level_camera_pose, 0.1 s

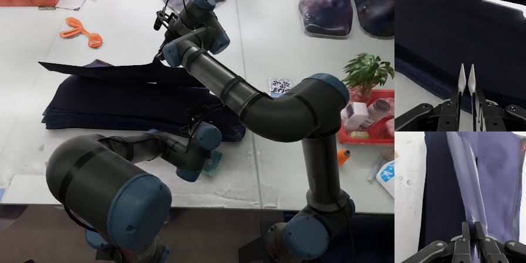R -155 696 754, -61 79 -1, 12 10 99, 9. L -5 880 547, -17 77 62, 96 0 27, 21. Camera 1009, 1 86 51, 100 -1 0
R461674438439579499512510599009 L499720387483577562596500527021

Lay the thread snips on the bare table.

R461674438439579499512510599000 L490727374475577559592500538000
